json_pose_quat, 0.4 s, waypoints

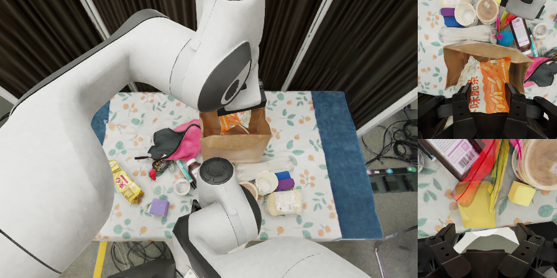R 264 -33 95, -20 0 -98, -10 -99 2, 85. L 507 -70 361, 6 -6 -100, -21 97 -7, 47. Camera 206 -37 874, 38 4 -92, 4 -100 -3
{"right": {"position": [0.264, -0.033, 0.095], "rotation": [0.005, 0.994, -0.051, -0.100], "gripper": 0.085}, "left": {"position": [0.507, -0.070, 0.361], "rotation": [0.028, -0.108, 0.993, -0.033], "gripper": 0.047}}

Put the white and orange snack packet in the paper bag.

{"right": {"position": [0.262, -0.022, 0.081], "rotation": [-0.001, 0.995, -0.022, -0.101]}, "left": {"position": [0.524, -0.075, 0.359], "rotation": [0.056, -0.069, 0.996, -0.016]}}
